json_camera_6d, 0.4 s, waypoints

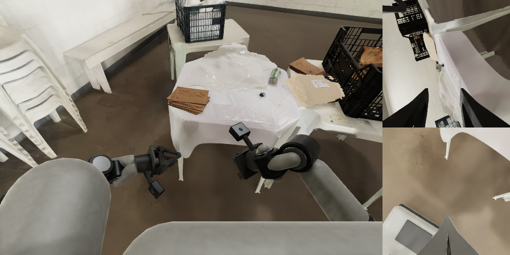R 145 110 596, -28 23 93, 86 -37 35, 0. L -51 101 629, 88 -8 48, -35 58 74, 35. Base. Camera 631, -1 -70 -72
{"right": {"position": [0.145, 0.110, 0.596], "rotation": [-0.427, -0.899, 0.098, 0.860, -0.371, 0.351], "gripper": 0.000}, "left": {"position": [-0.051, 0.101, 0.629], "rotation": [0.332, 0.811, -0.482, -0.349, 0.580, 0.736], "gripper": 0.035}, "base": [0.000, 0.000, 0.000]}

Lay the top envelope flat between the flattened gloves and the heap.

{"right": {"position": [0.145, 0.110, 0.596], "rotation": [-0.427, -0.899, 0.097, 0.860, -0.371, 0.350], "gripper": 0.000}, "left": {"position": [-0.051, 0.101, 0.628], "rotation": [0.332, 0.811, -0.482, -0.349, 0.580, 0.736], "gripper": 0.035}, "base": [0.020, 0.002, 0.002]}
